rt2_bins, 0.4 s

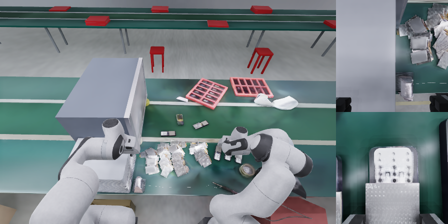R 504 -463 21, -2 -1 -100, 36 93 -1, 49. L 322 273 302, -3 -1 -100, -1 -100 1, 78. Camera -96 17 1131, 67 0 -74, 1 -100 1

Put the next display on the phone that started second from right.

0 128 127 132 128 129 130 59 128 128 128 128 128 128 0
